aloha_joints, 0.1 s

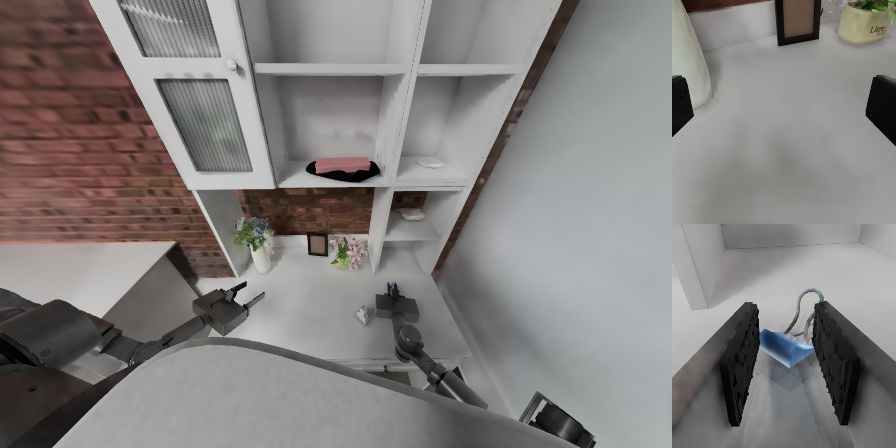R joints 129 -88 -152 -62 -42 45 84, 641 -113 29, 97 9 -24, 10 -100 0, 26. L joints -75 -18 166 -123 86 63 -125, 398 443 142, 91 -24 -35, -26 -97 0, 94. Torso joints 273. Base. Head 14 37. Camera 54 14 803, 78 20 -60, 25 -97 0
[-1.316, -0.311, 2.894, -2.139, 1.508, 1.104, -2.190, 1.00, 2.253, -1.543, -2.646, -1.090, -0.728, 0.784, 1.475, 0.28, 0.273, 0.000, 0.000, 0.000, 0.249, 0.648]

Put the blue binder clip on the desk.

[-1.316, -0.311, 2.894, -2.139, 1.508, 1.104, -2.190, 1.00, 2.253, -1.546, -2.650, -1.067, -0.745, 0.777, 1.501, 0.26, 0.273, 0.000, 0.000, 0.000, 0.247, 0.648]
